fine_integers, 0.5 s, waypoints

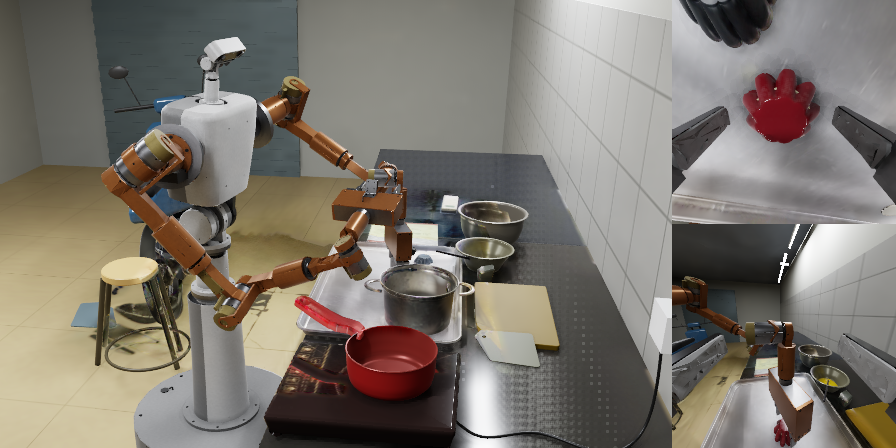R 479 -66 335, 1 98 18, 100 -1 1, 83. L 488 92 36, 0 0 -100, 48 -88 0, 80. Camera 940 -1679 848, -32 88 -34, 94 34 0
47913,-6572,33511,-10759,-10800,-13016,8322,48822,9176,3571,30448,7705,-17,8024

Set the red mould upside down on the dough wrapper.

47914,-6572,33516,-10777,-10810,-12999,8366,48273,9319,6311,30430,7742,-26,7966
